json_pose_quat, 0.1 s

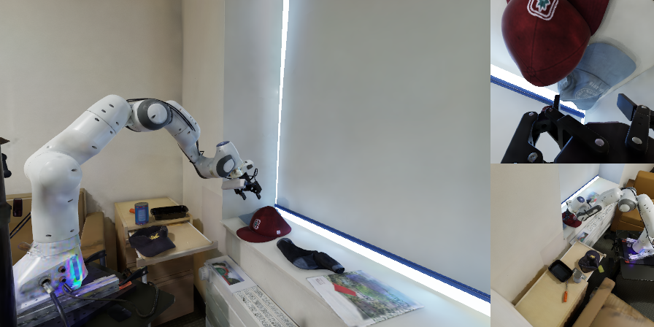R 785 -267 192, 48 -24 -85, 12 97 -21, 89. Camera -386 -825 539, 88 46 -12, 46 -89 3
{"arm": {"position": [0.785, -0.267, 0.192], "rotation": [0.252, 0.029, 0.960, -0.117], "gripper": 0.089}}

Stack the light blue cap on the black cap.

{"arm": {"position": [0.789, -0.271, 0.197], "rotation": [0.257, 0.020, 0.958, -0.123]}}
